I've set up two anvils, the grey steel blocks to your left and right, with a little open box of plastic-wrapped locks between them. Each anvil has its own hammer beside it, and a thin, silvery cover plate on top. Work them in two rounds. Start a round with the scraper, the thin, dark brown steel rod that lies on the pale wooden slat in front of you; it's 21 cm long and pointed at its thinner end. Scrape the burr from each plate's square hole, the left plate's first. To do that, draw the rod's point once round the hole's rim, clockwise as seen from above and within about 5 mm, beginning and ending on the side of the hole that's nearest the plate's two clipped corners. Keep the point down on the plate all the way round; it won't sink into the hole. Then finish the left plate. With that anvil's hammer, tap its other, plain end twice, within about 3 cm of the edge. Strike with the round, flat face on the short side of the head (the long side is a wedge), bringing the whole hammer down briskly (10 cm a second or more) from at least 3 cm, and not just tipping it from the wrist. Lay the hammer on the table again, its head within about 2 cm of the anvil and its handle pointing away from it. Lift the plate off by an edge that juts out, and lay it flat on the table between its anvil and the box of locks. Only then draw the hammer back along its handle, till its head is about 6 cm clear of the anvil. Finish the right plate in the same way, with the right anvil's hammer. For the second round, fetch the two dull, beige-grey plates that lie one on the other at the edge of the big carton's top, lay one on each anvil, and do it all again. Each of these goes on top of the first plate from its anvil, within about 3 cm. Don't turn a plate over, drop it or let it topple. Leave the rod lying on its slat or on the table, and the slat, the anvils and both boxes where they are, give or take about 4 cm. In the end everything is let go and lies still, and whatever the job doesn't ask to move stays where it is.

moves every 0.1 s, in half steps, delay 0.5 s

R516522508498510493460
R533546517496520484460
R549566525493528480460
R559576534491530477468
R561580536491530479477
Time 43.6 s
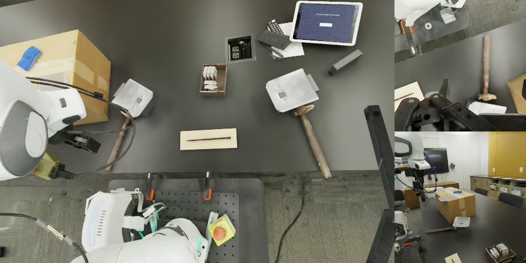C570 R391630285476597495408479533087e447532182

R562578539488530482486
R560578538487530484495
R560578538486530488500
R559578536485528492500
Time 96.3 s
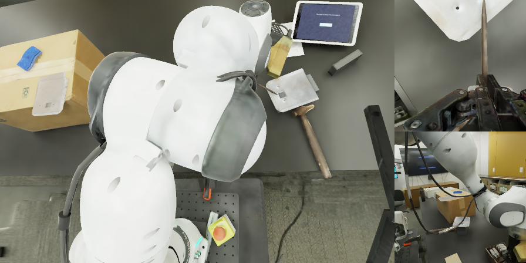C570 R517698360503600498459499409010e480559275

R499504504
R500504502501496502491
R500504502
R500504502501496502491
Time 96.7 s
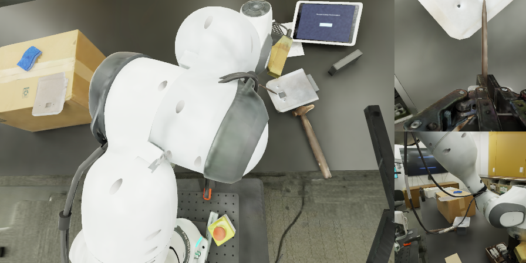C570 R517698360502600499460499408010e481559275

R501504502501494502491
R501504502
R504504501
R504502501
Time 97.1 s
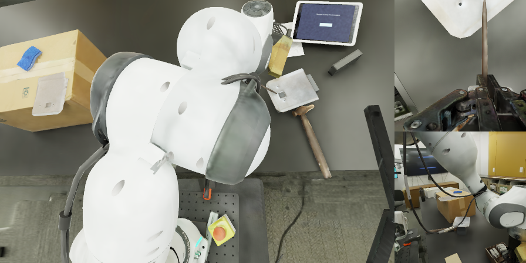C570 R516698360501600499462500408010e481559275

R504502499500496500491
R506500500
R506500500501496502491
R507498498
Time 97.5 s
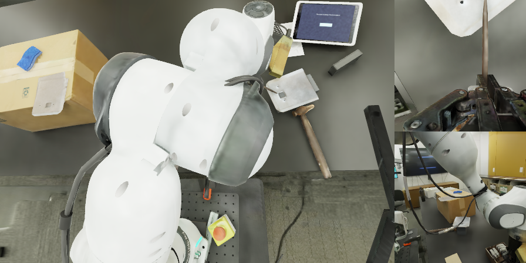C570 R516698360500600500464500407010e482560275

R509498498
R507498498
R504498499500498502491
R502496499
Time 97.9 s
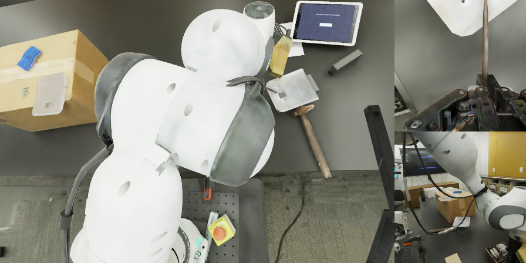C570 R516699360499600500465500406010e483560274

R502496499500496502491
R502498499
R505498497
R505498497500498502491
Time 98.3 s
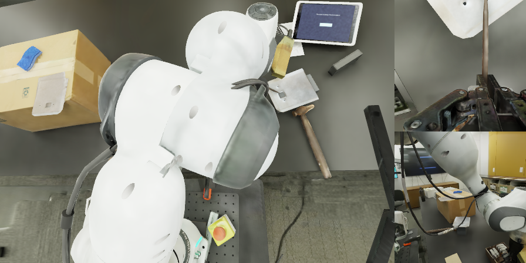C570 R517699360498600501466500406010e484560274

R505498497
R505498497500496502491
R502498499
R502498499
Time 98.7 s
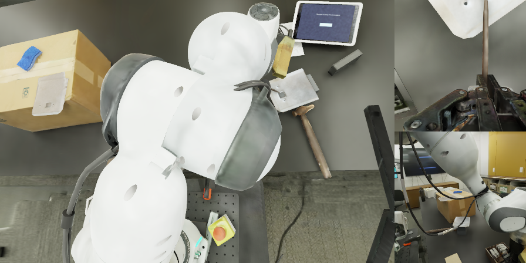C570 R518699360498600501468501405010e484560274

R502498499500498502491
R502498499
R502498499500496502491
R502498499
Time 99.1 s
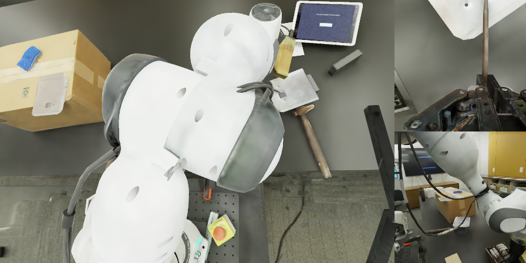C570 R518699360497600502469501405010e485560273

R502498499
R502498499500498502491
R501498496
R501498496501496502491
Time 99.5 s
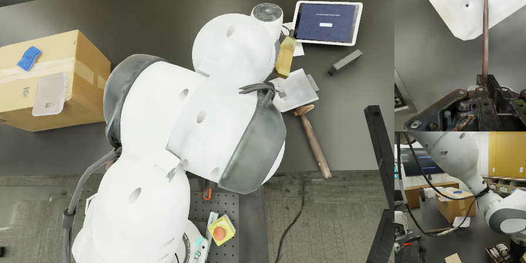C570 R519699360496600502470501405010e485560273

R503500497
R501500496
R501500496
hold
